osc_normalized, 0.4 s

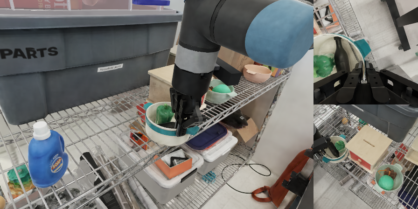R 592 63 64, 4 -2 -100, -93 35 -5, 5. Camera 360 371 346, 62 -60 -51, -65 -75 9

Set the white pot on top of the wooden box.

[-0.002, 0.018, 0.087, 0.005, 0.000, 0.000, 1.00]
